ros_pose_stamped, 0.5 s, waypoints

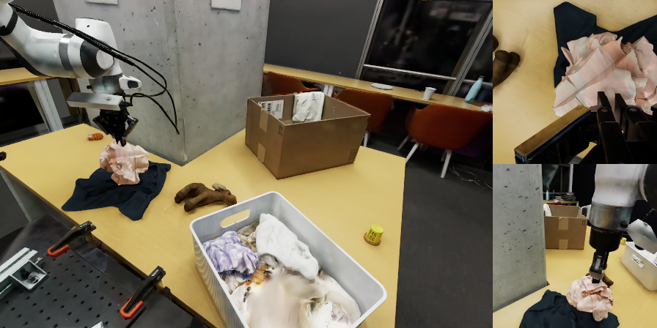R 563 276 237, 0 0 -100, -49 87 0, 9. Camera 173 -428 619, 74 42 -53, 53 -84 7
pose: {position: {x: 0.5632, y: 0.2756, z: 0.2372}, orientation: {x: 0.253, y: -0.968, z: 0.002, w: 0.003}}
gripper: {position: 0.0094}

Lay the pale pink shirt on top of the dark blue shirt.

pose: {position: {x: 0.5847, y: 0.3591, z: 0.1725}, orientation: {x: 0.277, y: -0.961, z: 0.002, w: 0.001}}
gripper: {position: 0.0000}
